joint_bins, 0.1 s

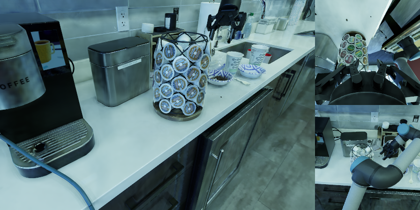R joints -199 -57 53 -44 -67 32, 588 40 258, -47 57 -68, -83 -54 12, 60. Camera 72 569 402, 74 -39 -54, -45 -89 2

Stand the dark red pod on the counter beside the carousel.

128 133 122 133 130 128 180
